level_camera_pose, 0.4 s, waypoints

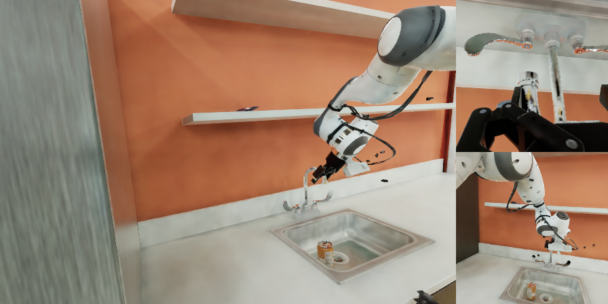R 398 290 978, -32 79 53, -85 1 -53, 87. Camera 591, -1 13 99, 100 6 0
R599572495468579553415501447087

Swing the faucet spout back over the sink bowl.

R591574488481584551406500466087
